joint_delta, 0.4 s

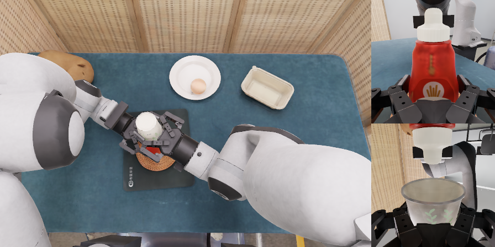R joints 12 9 15 -157 144 95 -37, 398 118 245, 45 88 14, -89 45 2, 57. L joints -2 39 11 -119 -57 84 121, 392 109 80, -44 -87 -21, -89 45 0, 73. Camera 172 -10 876, 35 2 -94, 7 -100 0

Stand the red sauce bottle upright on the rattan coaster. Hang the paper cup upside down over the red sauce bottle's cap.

R495551491516479467465499 L503501498500500500501460
